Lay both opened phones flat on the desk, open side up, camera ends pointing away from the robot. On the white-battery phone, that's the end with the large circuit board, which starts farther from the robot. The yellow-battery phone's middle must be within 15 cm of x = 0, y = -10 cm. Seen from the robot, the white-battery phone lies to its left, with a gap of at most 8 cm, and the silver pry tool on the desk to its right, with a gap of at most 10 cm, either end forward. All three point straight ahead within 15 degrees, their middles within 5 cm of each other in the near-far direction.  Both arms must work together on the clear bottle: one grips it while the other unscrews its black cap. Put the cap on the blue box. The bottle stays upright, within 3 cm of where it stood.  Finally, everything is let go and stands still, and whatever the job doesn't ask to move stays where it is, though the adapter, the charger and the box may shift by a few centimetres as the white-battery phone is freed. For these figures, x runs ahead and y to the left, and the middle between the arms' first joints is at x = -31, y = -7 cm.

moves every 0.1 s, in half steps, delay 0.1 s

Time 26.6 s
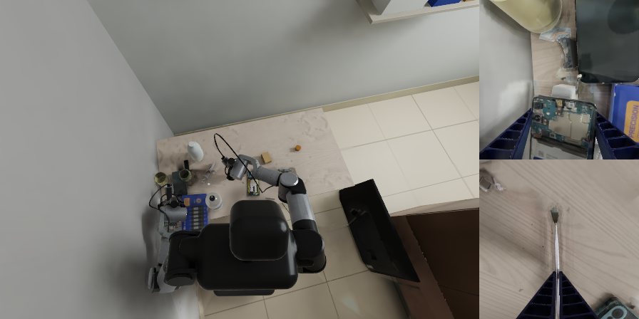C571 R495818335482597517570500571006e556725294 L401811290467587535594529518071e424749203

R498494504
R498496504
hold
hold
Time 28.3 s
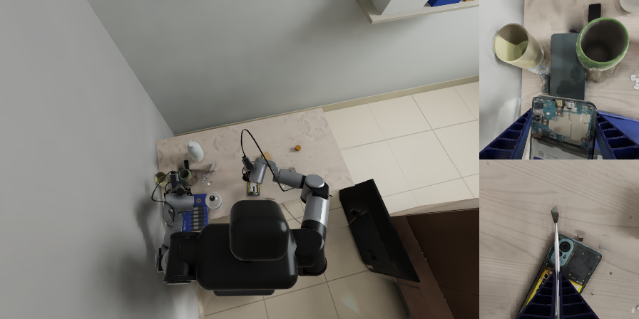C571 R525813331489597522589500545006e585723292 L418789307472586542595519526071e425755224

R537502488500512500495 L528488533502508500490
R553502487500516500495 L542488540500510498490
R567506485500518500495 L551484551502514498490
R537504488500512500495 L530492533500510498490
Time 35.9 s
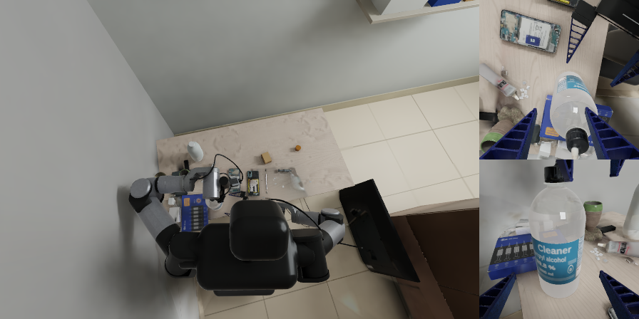C571 R485794286403514519519500598103e606742257 L476768296507600506526504404059e411704285

L489480479500512506500
L489482485500518506500
L487480479498528508500e500458504
L491484486500522506500e500454502
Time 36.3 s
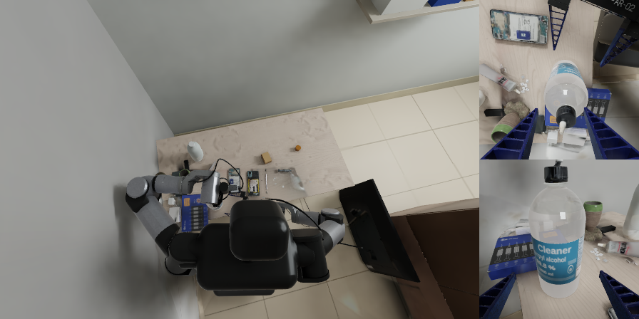C571 R485794286403514519519500598103e606742257 L474764291503600505510505401059e411697286

L490490493500524506493
L487490489498532508494
L492494492498520506500
L494494496498522506500e504472502
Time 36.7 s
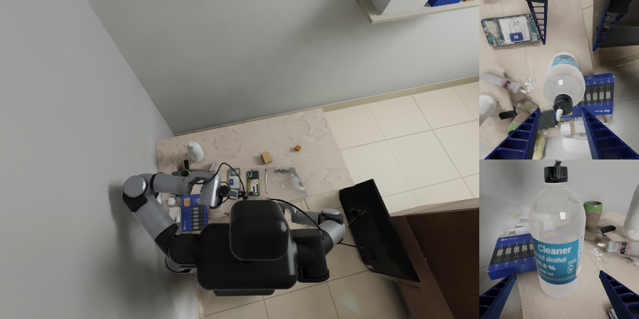C571 R485794286403514519519500598103e606742257 L472762290499600505493505400053e412691287

L490494495496530508500e504466502
L492494500498518504500
L494496498498520504500
L490496497498532508500
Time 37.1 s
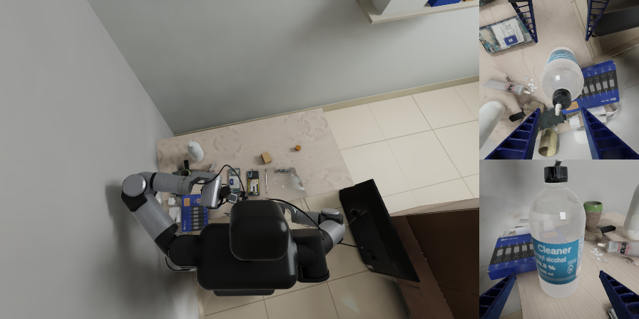C571 R485794286403514519519500598103e606742257 L470760290496600504474503404053e412687287

L494498496498522506500
L494496496498522504500e504474500
L490494497498532506500e504468498
L492496498498520506500
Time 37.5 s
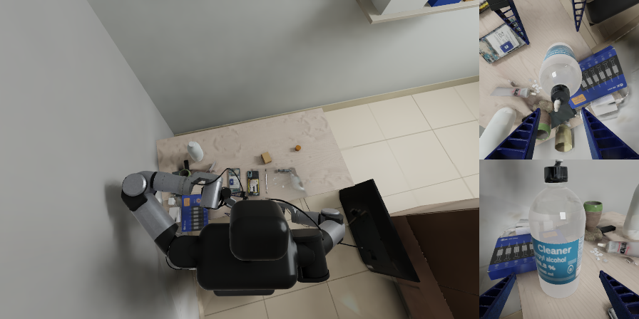C571 R485794286403514519519500598103e606742257 L469759289492600505454501411053e413685287

hold
hold
hold
hold
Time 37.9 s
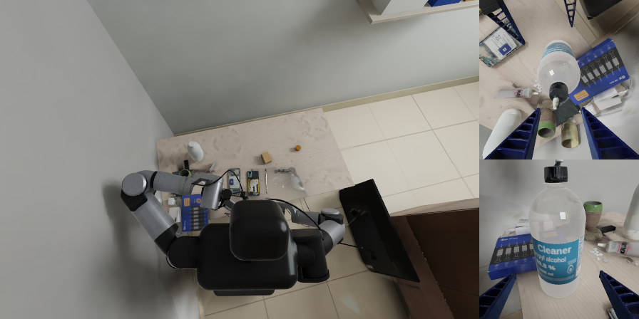C571 R485794286403514519519500598103e604743257 L468759289491599504452500412053e414684288

R472504505 L500510502500498500500
R446508509500498502500 L500518504
R435508513 L500528504
R439514513 L498534504
R464508506 L498522500e500498500
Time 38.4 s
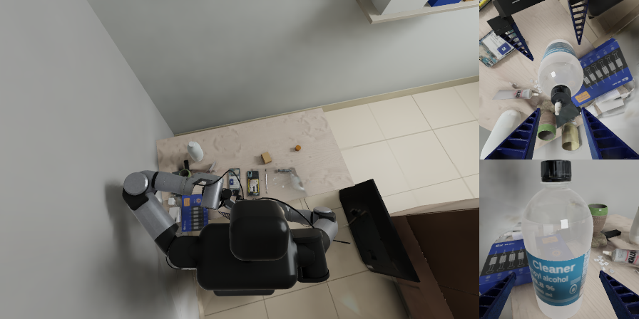C571 R472796288402513518518500598103e597747259 L468765290491599505452500412053e414686288

R472506507 L500520498e500496500
R466510510 L498524504
R474504505 L498518500
R488504503 L500512498
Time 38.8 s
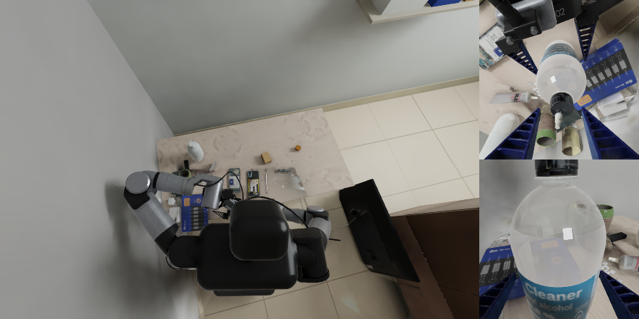C571 R466796289402513518518500598103e591749261 L468768290491599505452500412053e414687288

R490504503 L500512500
R492502502500500500462 L500508500500500498462
R498502502500500500462 L502502500502500498462
R500502500500500500476 L500500500502500500476
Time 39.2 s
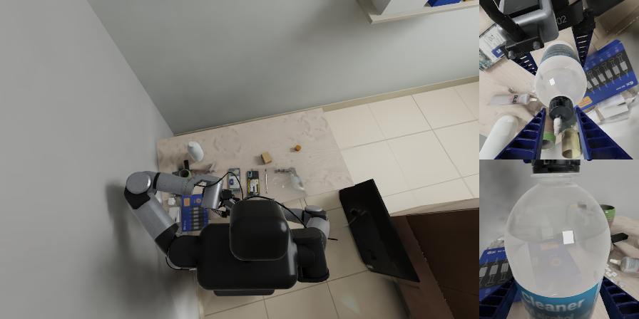C571 R465797290403513518518500598085e590750261 L467770290491599505452500412029e413688288

R500502498500500500481 L502500500500500500486
R500502498500500500481 L502502500500500500487
R500502498500500500481 L502500500500500500487
L502500500500452500490
L502500500500406500490
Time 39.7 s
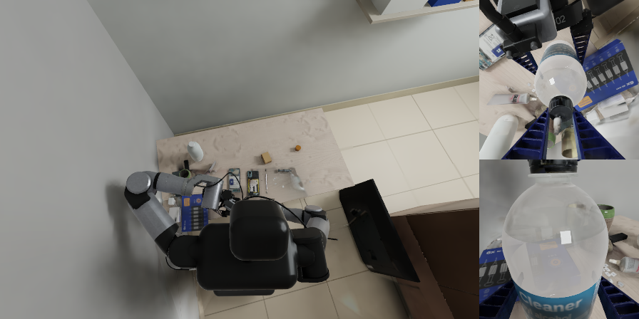C571 R465797290403513518518500598085e590750261 L467770290490599504467500406029e414688288

L502500502500394500490
L502500504500394498490
L502500504500394498490
L502498504500394500490
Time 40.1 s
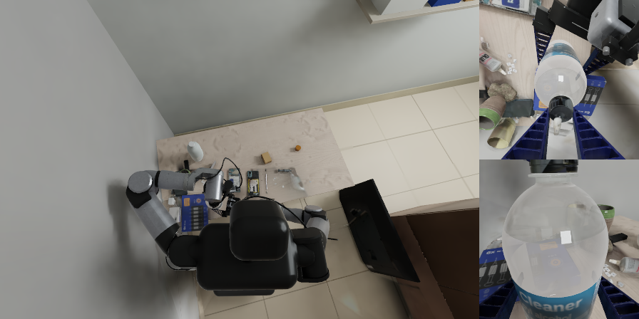C571 R465797290403513518518500598085e590750261 L467770289490599495546500411029e414689288

L502496506500424500490
L502496506500454498490
L500494506502462498490
L500492506502462500490
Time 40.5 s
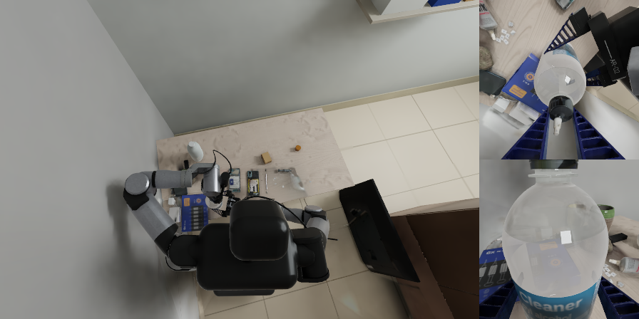C571 R465797290403513518518500598085e590750261 L467769289493599491580500440029e412688287

L500486506502472500490
L500482506502482500490
L500488506502492500490
L500490506
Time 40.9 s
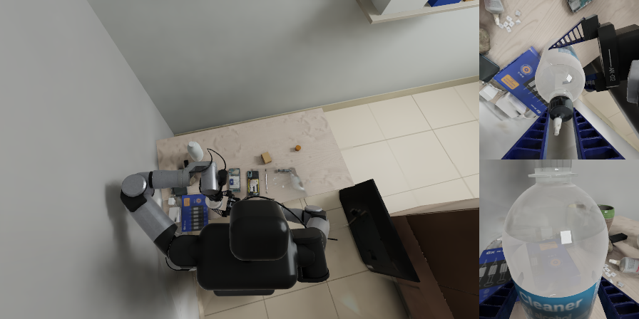C571 R465797290403513518518500598085e590750261 L467767289495599490588500452029e411687286

L500488506
L500486504
L500486502
L500486502
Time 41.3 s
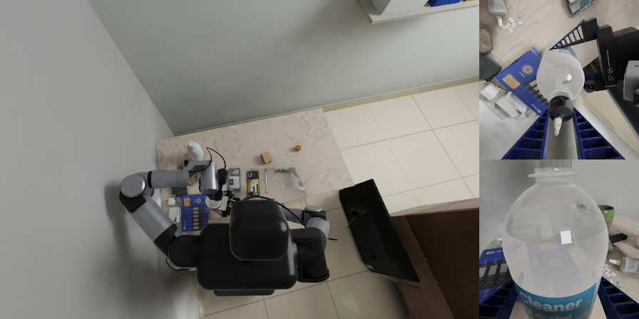C571 R465797290403513518518500598085e590750261 L468764290495599491588500452029e411686286

L500488502
L498494502
hold
hold
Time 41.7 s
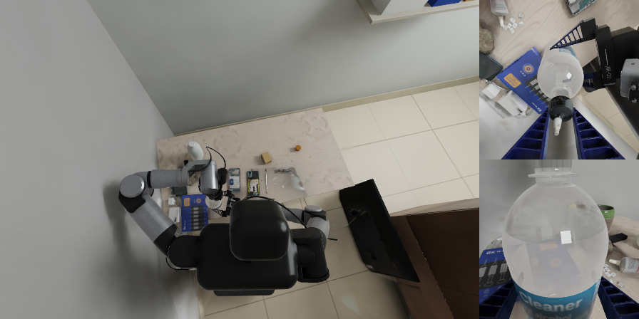C571 R465797290403513518518500598085e590750261 L468763290495599491588500452029e410685285

hold
R500500500500500500520 L477498513490510503490
R500500500500500500520 L453498524480522503490
R500498502500500500514 L445510525478522507490
R500496504 L445520517479522511490
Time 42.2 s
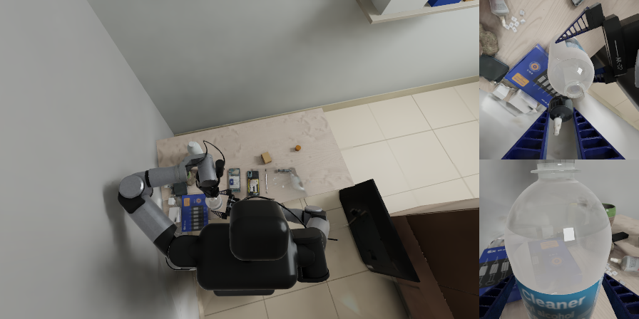C571 R465798289403514518518500598103e590750261 L460763294490598482580497440029e411686286

R510494501 L448530509479522513490
R520492499 L450538507481522515490e523508517
R538488496 L450546503479522515490e527506521
R552482491 L450546503481522517490
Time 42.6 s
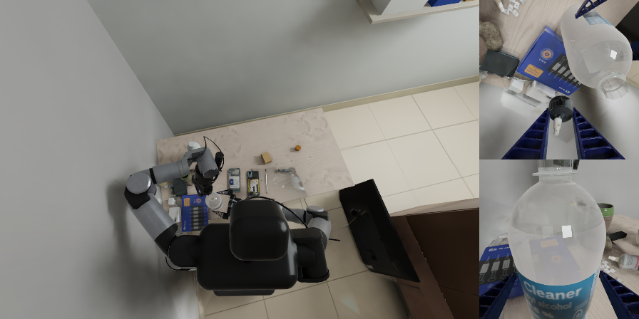C571 R469796289403514518518500598103e594748260 L449771295477592470568493427029e414690288

R556484489 L452552500485520515490
R552482489 L456556496486520509490
R544486490 L464548496488516507490
R538488490 L474554493496510500490e502506502
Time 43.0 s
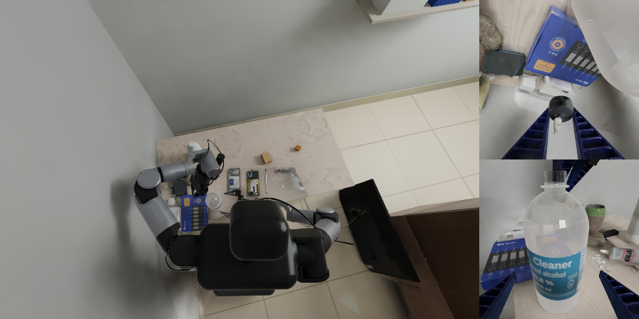C571 R480793287403514518518499598103e603743258 L440781295465587465557491419029e417694290

R536488490 L476564493504508494490e488504493
R534488492 L472560491504508494490
R524490495 L481564487505504486490
R518494495 L487570487511502481490
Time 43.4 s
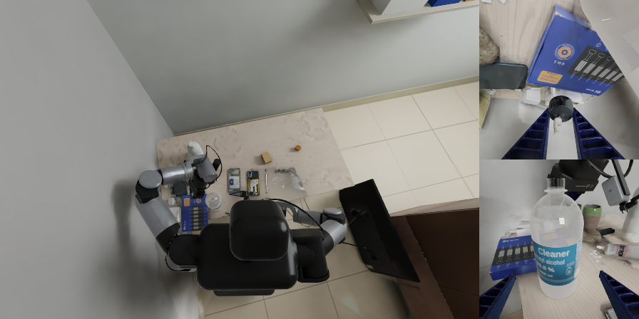C571 R487791286403514518518500598103e608739257 L436794295470591471553490416029e414697288

R514494495 L487564485511502483490
R508496498 L493556486503502490490
L498552492
L500540498
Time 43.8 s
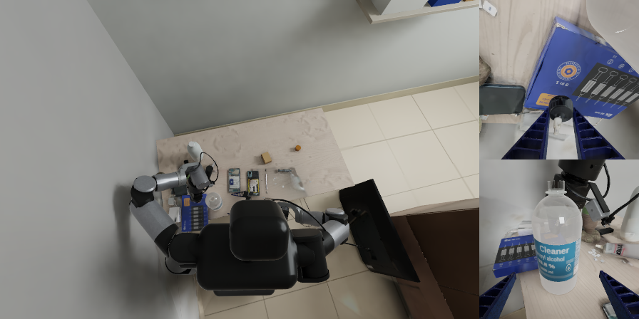C571 R489791285403514518518500598103e610738257 L435807293477594475551490415029e410701284

L498530498
L498520500e502522496
L500514498e500518496
L502506498
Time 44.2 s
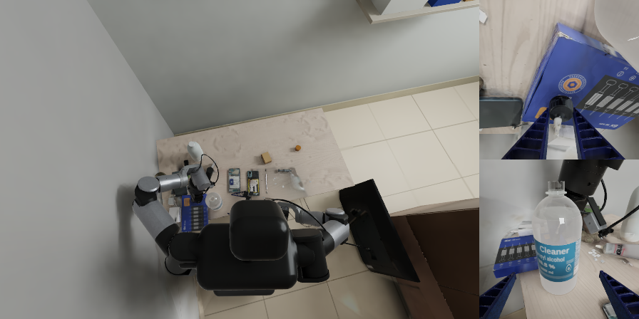C571 R489791285403513518518500598103e610738257 L434811293477594475551490415029e411705284

L502504500
L500500500500500500520
L500498500500500500520
L502486502500500500514
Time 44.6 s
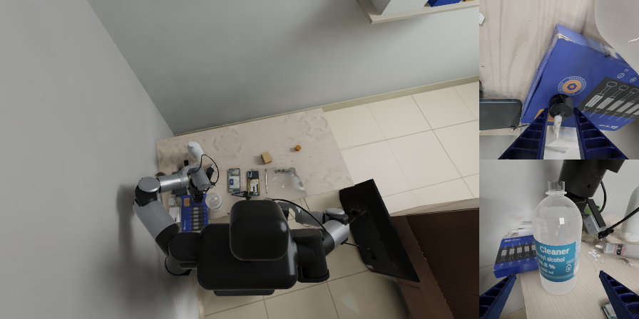C571 R489791285403513518518500598103e610738257 L434811293477594475551490415046e411705284

L506476504
L508470506
L506470504
L504474504
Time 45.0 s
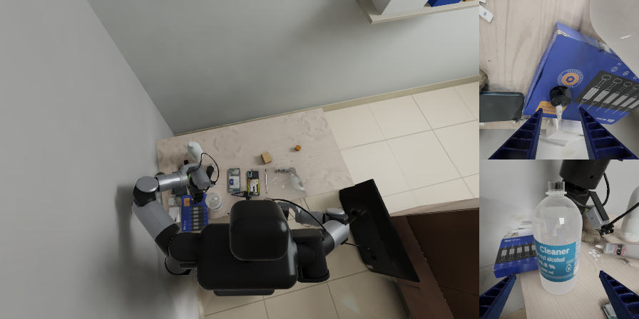C571 R489791285403513518518500598103e610738257 L435806294477594475551490415048e410703284

L504480504
L504484502
L504486502
L504488502
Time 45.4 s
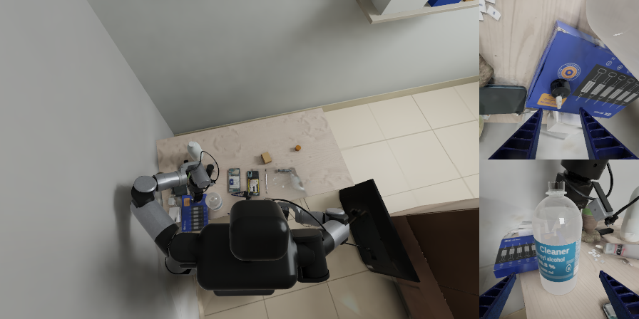C571 R489791285403513518518500598103e610738257 L435802294477594475551490415048e410701284

L504488502
L504488500
L502490500
L502494500
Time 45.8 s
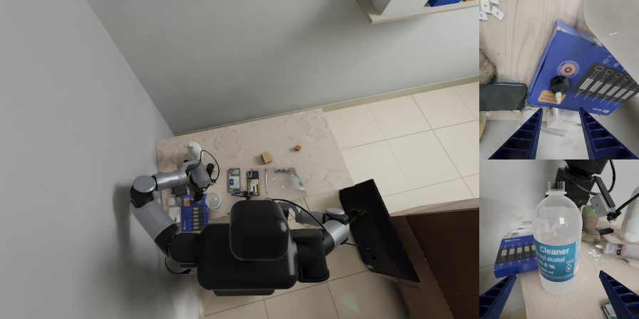C571 R489791285403513518518500598103e610738257 L436800295477594475551490415048e409700285

hold
hold
hold
hold
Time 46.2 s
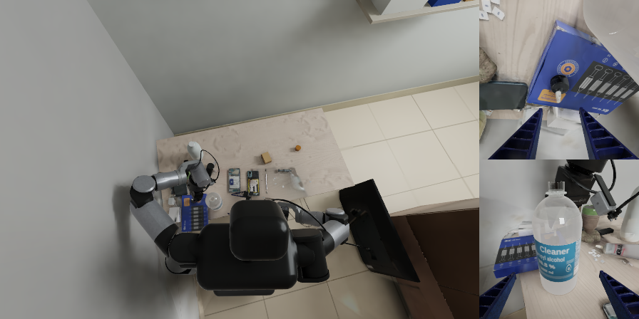C571 R489791285403513518518500598103e610738257 L436800295477594475551490415048e409699285

hold
hold
hold
hold
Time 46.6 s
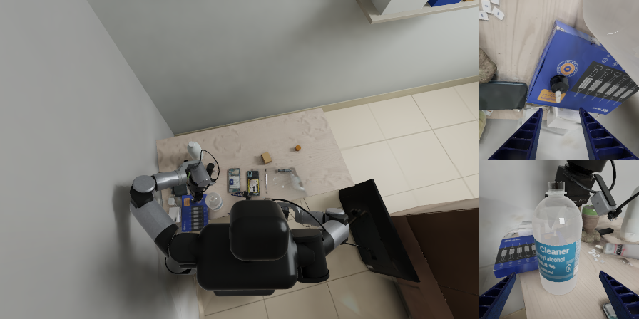C571 R489791285403513518518500598103e610738257 L436800295477594475551490415048e409699285

hold
hold
hold
hold
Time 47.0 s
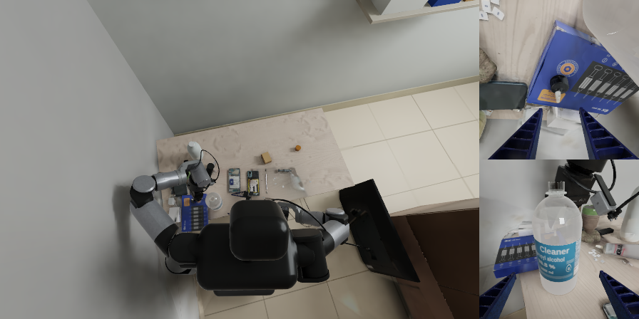C571 R489791285403513518518500598103e610738257 L436800295477594475551490415048e409699285

done
